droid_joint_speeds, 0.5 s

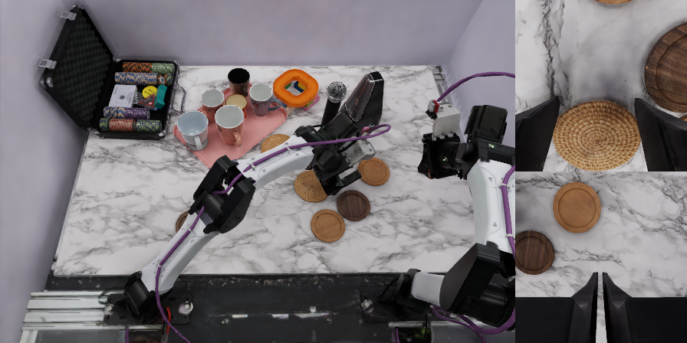R joints -20 72 61 -46 -21 -26, 294 -356 159, 59 16 -79, 24 -97 -2, 5. L joints -52 144 127 -44 9 16, 340 -158 17, 16 -48 -86, -95 -32 0, 80. Camera -165 47 947, 49 -1 -87, -1 -100 0

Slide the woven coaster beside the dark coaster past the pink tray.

[0.35, 0.33, -0.11, 0.38, 0.24, 0.27, 0.94, 0.07, -0.33, -0.60, 0.26, 0.06, 0.12, 0.03]
